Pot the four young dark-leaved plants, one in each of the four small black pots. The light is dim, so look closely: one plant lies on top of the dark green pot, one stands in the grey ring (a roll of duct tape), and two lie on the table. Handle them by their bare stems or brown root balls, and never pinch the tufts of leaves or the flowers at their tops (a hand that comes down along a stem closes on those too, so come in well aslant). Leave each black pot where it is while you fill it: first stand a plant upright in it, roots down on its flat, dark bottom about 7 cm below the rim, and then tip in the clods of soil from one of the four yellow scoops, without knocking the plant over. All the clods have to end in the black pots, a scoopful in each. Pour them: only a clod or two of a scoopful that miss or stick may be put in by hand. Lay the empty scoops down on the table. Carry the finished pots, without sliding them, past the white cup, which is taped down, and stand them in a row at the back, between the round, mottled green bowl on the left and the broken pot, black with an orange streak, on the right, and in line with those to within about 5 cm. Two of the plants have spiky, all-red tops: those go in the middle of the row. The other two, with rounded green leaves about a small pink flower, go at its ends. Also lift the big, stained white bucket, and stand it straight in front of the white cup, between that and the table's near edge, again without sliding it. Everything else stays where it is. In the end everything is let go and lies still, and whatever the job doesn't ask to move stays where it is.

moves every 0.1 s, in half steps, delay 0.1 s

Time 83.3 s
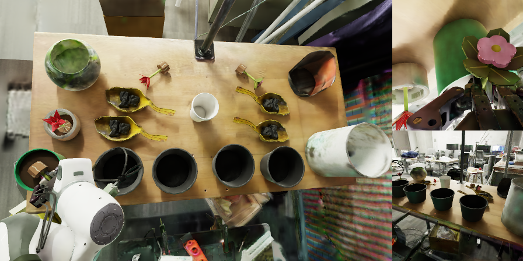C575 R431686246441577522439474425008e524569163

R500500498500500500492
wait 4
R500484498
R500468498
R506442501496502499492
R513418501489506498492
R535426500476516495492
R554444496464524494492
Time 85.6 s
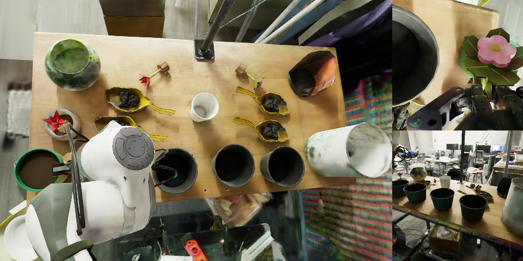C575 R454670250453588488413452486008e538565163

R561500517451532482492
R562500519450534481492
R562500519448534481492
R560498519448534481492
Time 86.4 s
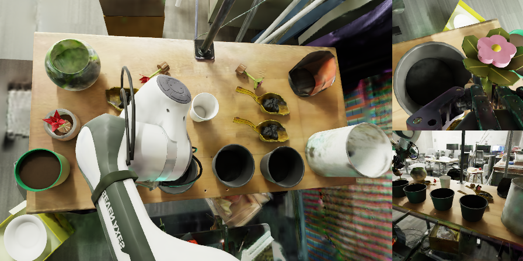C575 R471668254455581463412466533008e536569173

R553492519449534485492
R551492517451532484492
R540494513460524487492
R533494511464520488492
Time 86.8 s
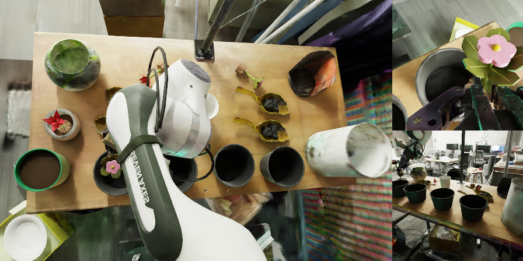C575 R478667256451574453417478552008e535572179

R528494508468518487492
R526494506471518488492
R526492506473516488492
R524492505477514489492
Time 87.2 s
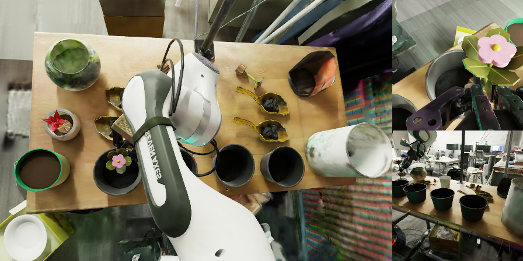C575 R482667257450569448421487560008e534575183

R524492505477512489492
R524492505477514491492
R521492503477512491492
R519494502482510492492
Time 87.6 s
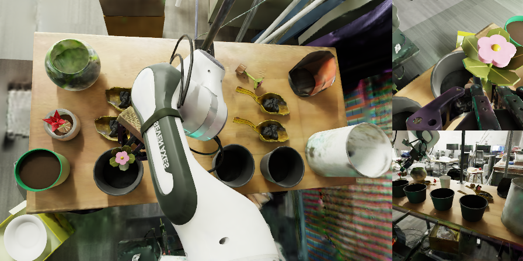C575 R484666258448566446424493564008e534576185

R515494501486506493492
R510494500488506492492
R508494498490504492492
R508494498490504492492
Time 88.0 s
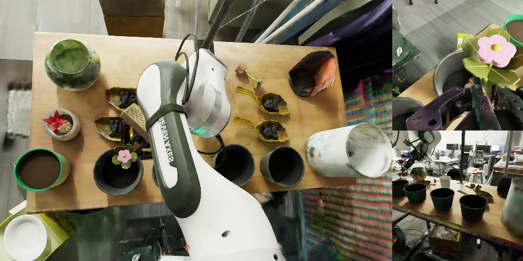C575 R485666258448565445425495566008e534577187

R508494498490504492492
R508496498492504494492
R506500501495502495492
hold
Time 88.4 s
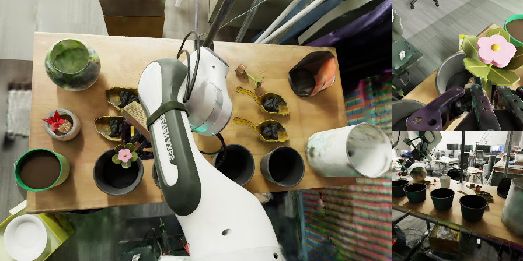C575 R486665258448564444426499567008e534577187

hold
hold
hold
hold
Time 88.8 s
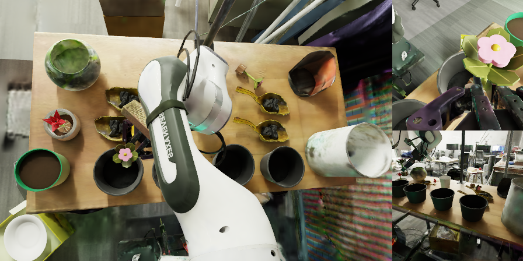C575 R486666258449564443426501567008e534578188

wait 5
R496510491
R491520486
R480538474
R472556465
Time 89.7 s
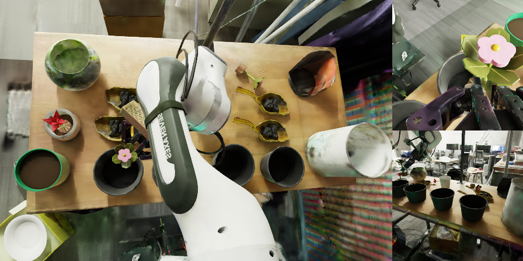C575 R485666258449564443426501567008e533578187

R464570459
R461576456
R459578454
R461576456505502505492
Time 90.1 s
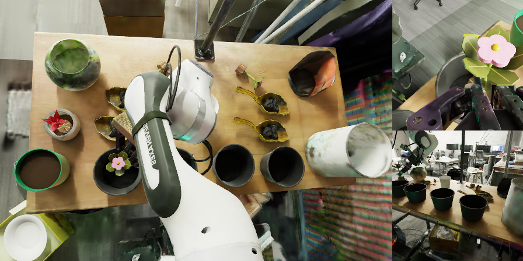C575 R481675252450564442426503567008e531578186

R472554467505502505492
R477550470505502505492
R478544476505502505492
R481540480505502505492
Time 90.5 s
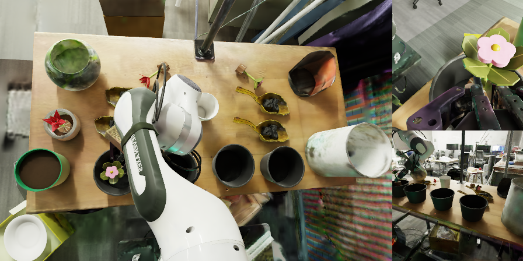C575 R477683247450564442426503567008e529578186

R483542481503502505492
R486540485505500505492
R489538488505500503492
R490534492
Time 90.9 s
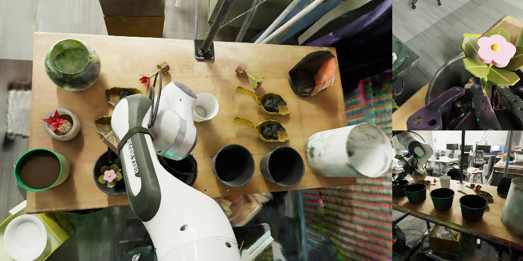C575 R475687245450564442426503567008e528579186

R490530494
R491530496505502505492
R493530495505502505492
R493530495505502505492
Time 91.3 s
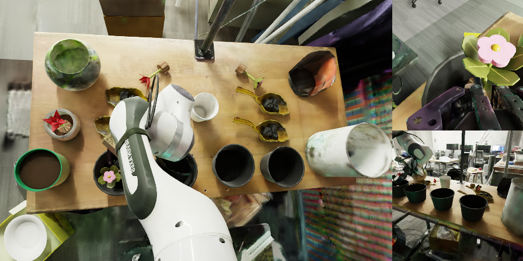C575 R475690244450564442426503567008e527579187

R495526495
R495520495
R495514497
R495510497
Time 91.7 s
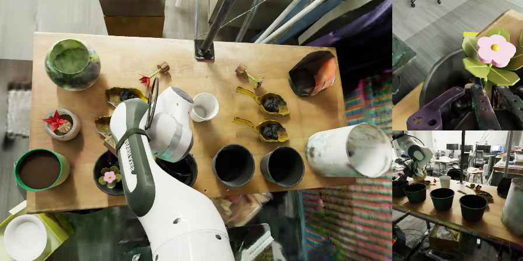C575 R475693244450564442426503567008e527580187

R493510497
R493510497
R495508497
R499502496
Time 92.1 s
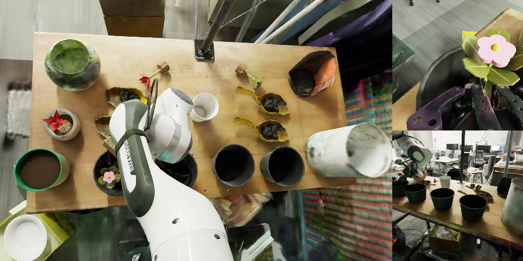C575 R474694244449564443426501567008e526580187

hold
R502494500
R502492500
R500492498
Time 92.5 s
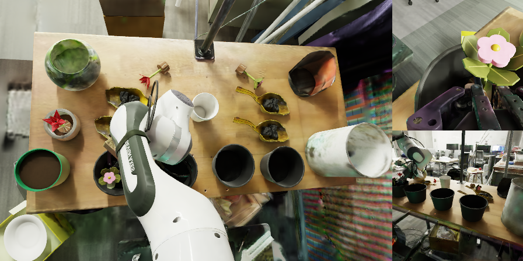C575 R474695244449564443426500567008e527580187

R500494498
hold
hold
hold
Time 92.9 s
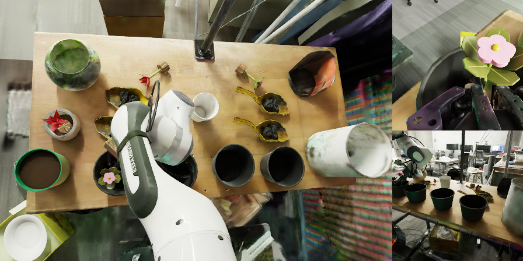C575 R474694244448564444426499567008e527579187

hold
hold
R500502500500500498514
R500502500500500498512
R500502500500500498511
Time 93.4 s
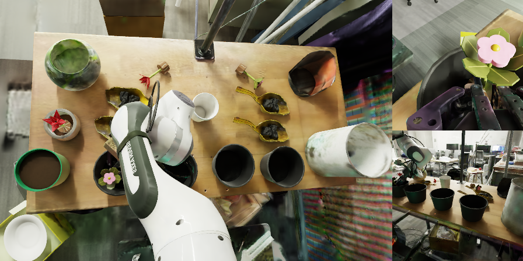C575 R474694244448564444426500568013e527579187

hold
hold
hold
hold
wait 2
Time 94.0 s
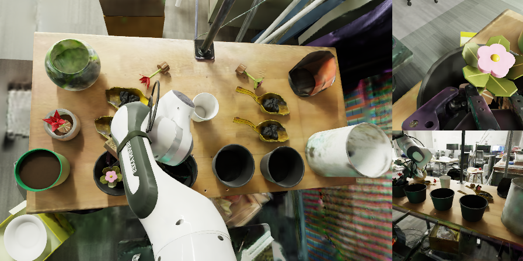C575 R474694244448564444426500568019e527579187

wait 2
R509492510
R519482518
R532464534
R544448547
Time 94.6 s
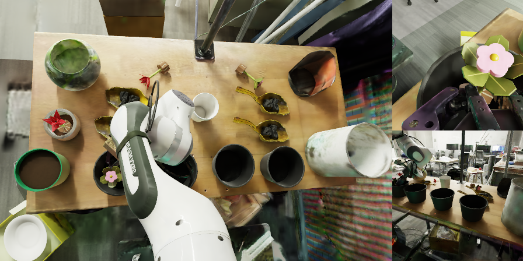C575 R474693245449565444426500568019e528579187

R546434559497500503500
R545428564495502503500
R523440573495510503500
R502456580493518506500
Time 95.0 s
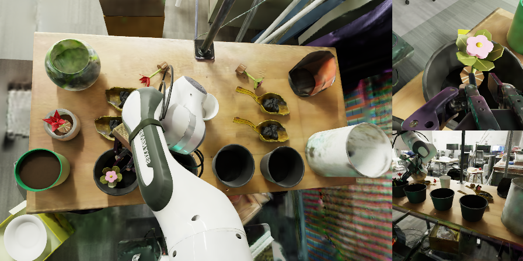C575 R480686253447565446428499570019e530579188

R478474583491522506500
R460486585490526509500
R452494587490526510500
R449498590490528510500
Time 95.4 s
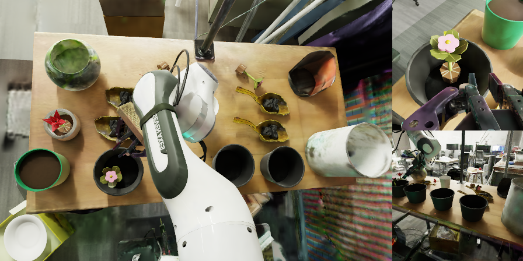C575 R478680264439564453438499578019e532581191

R450498594490528510500
R450496597492530510500
R451496599494530510500
R451496599494530510500
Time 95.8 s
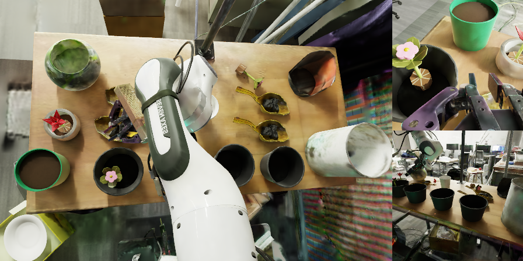C575 R471679276430559460451500587019e530586196

R464498574496522509500
R462504566496518509500
R460506558495518507500
R460508556495516507500
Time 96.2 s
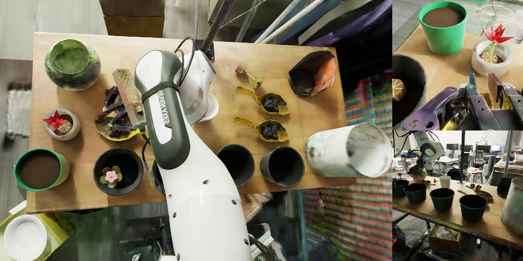C575 R465678286424557469462500592019e530589199

R469508544497512507500
R470512531499508506500
R472514523499504506500
R471514517499504504500
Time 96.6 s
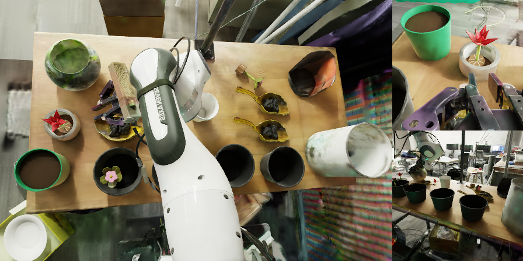C575 R461679290422556473468501595019e529592200

R473514514
R474514514
R474514514
R474514514
